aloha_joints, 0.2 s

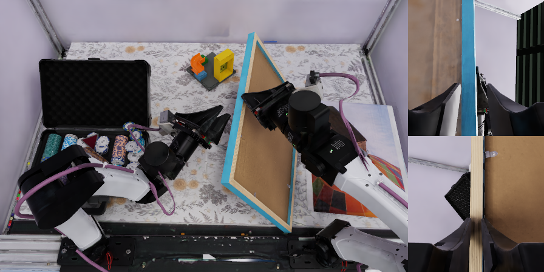R joints 36 58 50 -8 13 70, 297 -91 296, 89 38 -25, -5 -46 -88, 15. L joints -52 92 28 77 -17 -109, 274 -21 265, 79 -56 25, 4 46 89, 33. Camera -186 -5 929, 51 3 -86, 2 -100 -2
[-0.914, 1.600, 0.493, 1.352, -0.296, -1.911, 0.38, 0.625, 1.013, 0.881, -0.137, 0.225, 1.215, 0.17]

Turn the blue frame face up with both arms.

[-0.914, 1.602, 0.496, 1.355, -0.296, -1.912, 0.39, 0.624, 1.013, 0.887, -0.138, 0.221, 1.207, 0.00]
